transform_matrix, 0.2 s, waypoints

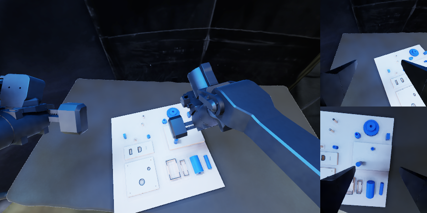R 391 -105 143, 29 10 -95, 35 -94 1, 86. L 352 245 282, 75 0 -67, -2 -100 -2, 86. Camera 173 -18 561, 57 7 -82, 6 -100 -4
right matrix: 0.890 0.347 0.295 0.391 0.334 -0.938 0.097 -0.105 0.310 0.012 -0.951 0.143; gripper: 0.086
left matrix: 0.667 -0.022 0.745 0.352 -0.030 -1.000 -0.003 0.245 0.745 -0.021 -0.667 0.282; gripper: 0.086

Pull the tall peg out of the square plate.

right matrix: 0.887 0.438 0.147 0.380 0.434 -0.899 0.060 -0.061 0.158 0.010 -0.987 0.093
